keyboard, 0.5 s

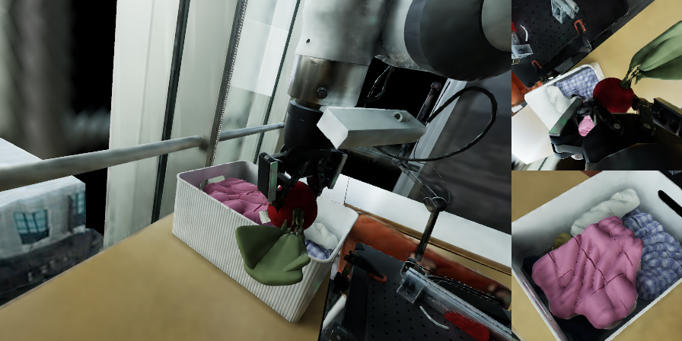R 103 171 347, 10 99 11, -85 14 -51, 63. Camera 405, 9 33 94, 97 -25 0

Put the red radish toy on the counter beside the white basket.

> a26 f31 s41 i2 q4 l1 x40
